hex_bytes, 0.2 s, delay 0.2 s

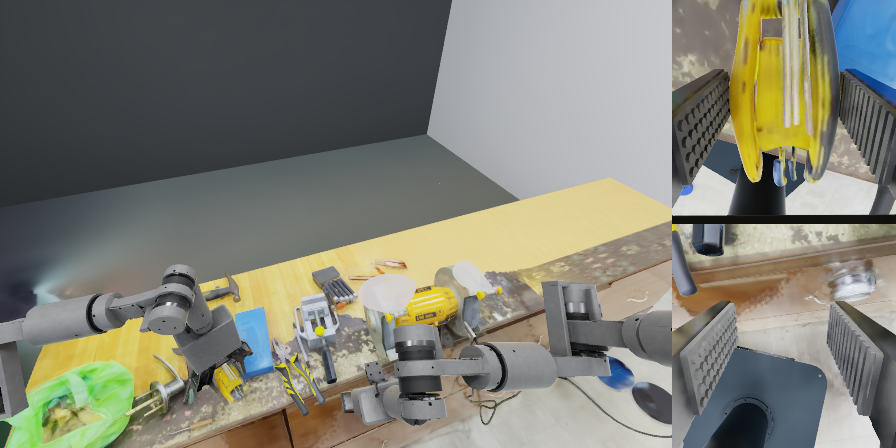R 63 662 273, -9 90 42, 98 0 21, 47. L -234 698 325, 1 100 1, 76 -1 65, 53. Base. Camera 761, 0 64 77, 100 0 0

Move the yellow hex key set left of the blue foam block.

8008008008008008006117D17E29028097F581666A800800800
